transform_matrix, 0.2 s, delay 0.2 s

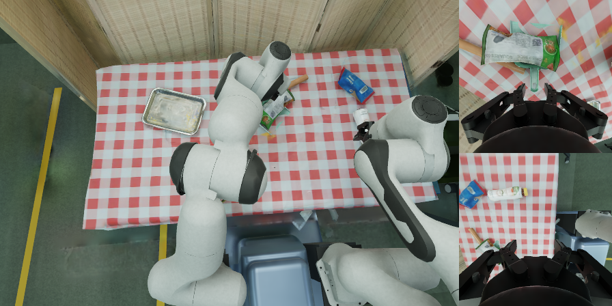R 334 -255 305, 1 0 -100, -100 1 -1, 85. L 667 15 98, 10 13 -99, -78 63 1, 45. Camera 102 161 1175, 29 -2 -96, -7 -100 0
right matrix: -0.009 -1.000 0.014 0.334 -1.000 0.009 0.004 -0.255 -0.005 -0.014 -1.000 0.305; gripper: 0.085
left matrix: -0.622 -0.777 0.098 0.667 -0.766 0.630 0.131 0.015 -0.164 0.006 -0.987 0.098; gripper: 0.045

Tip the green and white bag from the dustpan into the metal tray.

left matrix: -0.648 -0.754 0.105 0.674 -0.744 0.657 0.126 0.023 -0.165 0.004 -0.986 0.054; gripper: 0.044
